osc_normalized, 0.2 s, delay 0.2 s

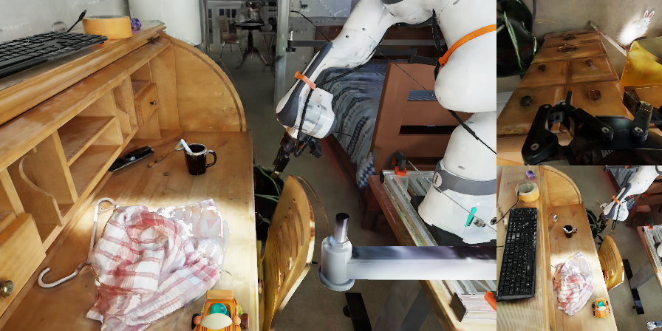R 425 -366 -55, 42 -3 -91, 10 99 1, 88. Camera 469 652 532, 4 -87 -48, -100 -5 0

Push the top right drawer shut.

[-0.003, -0.001, 0.001, 0.000, 0.000, 0.000, -1.00]
